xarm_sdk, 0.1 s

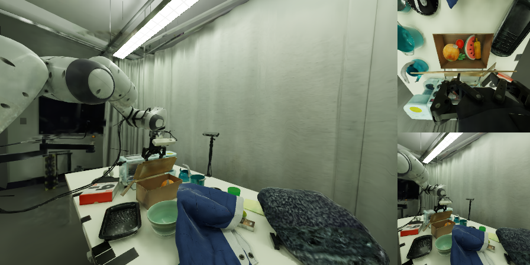R 612 400 223, -1 19 -98, -100 0 1, 87. Camera 184 -391 456, 72 69 -4, 69 -72 3
arm.set_servo_cartesian([612.5, 400.4, 223.1, 179.6, 11.0, -90.2])
arm.set_gripper_position(838)

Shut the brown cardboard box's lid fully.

arm.set_servo_cartesian([594.6, 351.1, 185.4, 179.9, 10.2, -90.3])
arm.set_gripper_position(834)
